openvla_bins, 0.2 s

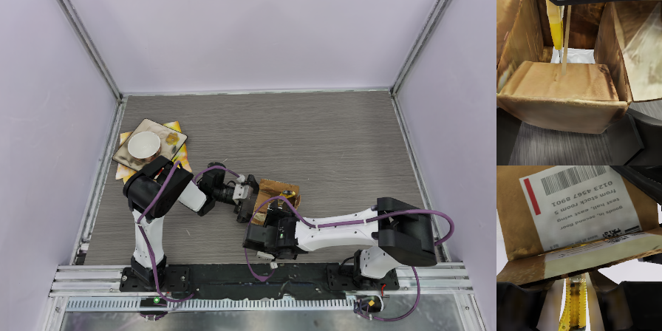R 94 118 911, 1 -27 96, -96 -27 -7, 24. L 47 135 989, 97 25 2, -22 89 -40, 81. Camera 956, -3 -51 -86

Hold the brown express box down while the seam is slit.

126 128 129 130 121 132 0 128 128 128 128 128 128 207
